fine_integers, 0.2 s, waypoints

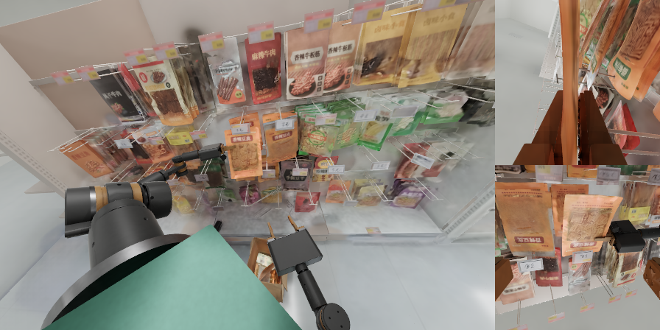R 378 270 799, 45 89 5, -89 45 -1, 72. L 483 639 930, 80 -60 3, 56 74 -36, 3. Base. Head 49 43. Camera 126 40 1356, 45 64 -62, 73 -66 -16
37777,27043,79917,-8333,13518,8651,7178,48291,63921,92972,2114,15831,-7965,346,0,0,0,8507,7517

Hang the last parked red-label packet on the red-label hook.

37829,27049,79936,-8375,13480,8645,7177,48924,64676,93628,2135,15870,-7818,0,0,0,3,8455,7517
